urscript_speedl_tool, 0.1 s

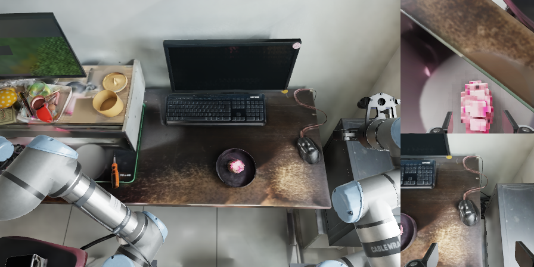R 400 861 475, 1 87 49, 100 0 -2, 88. L -839 1228 573, 0 100 0, -81 0 -59, 60. Camera 1292, -5 87 50, 100 5 0

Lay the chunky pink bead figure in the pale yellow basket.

speedl(in_tool([0.000, 0.000, 0.000, 0.00, 0.00, 0.00]), a=5) # right
rq_move(0) # right
speedl(in_tool([0.000, -0.001, 0.037, 0.00, 0.00, 0.00]), a=5) # left
rq_move(81) # left
